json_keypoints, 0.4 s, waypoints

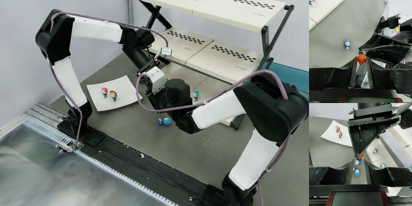R 195 72 152, 56 81 -20, 81 -47 35, 37. L 209 94 162, -8 -81 -58, -64 -41 66, 29. Camera -395 -261 700, 65 38 -65, 51 -86 0
{"right": {"points": [128.5, -24.3, 175.4, 172.5, 85.8, 141.7, 218.2, 59.1, 161.8]}, "left": {"points": [218.2, 191.7, 231.5, 193.3, 84.5, 177.8, 224.2, 104.3, 145.9]}}

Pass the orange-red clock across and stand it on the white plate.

{"right": {"points": [116.1, -46.8, 189.2, 153.5, 56.6, 132.2, 204.3, 34.8, 159.0]}, "left": {"points": [213.0, 240.2, 248.8, 199.8, 142.2, 179.1, 221.5, 157.2, 161.2]}}
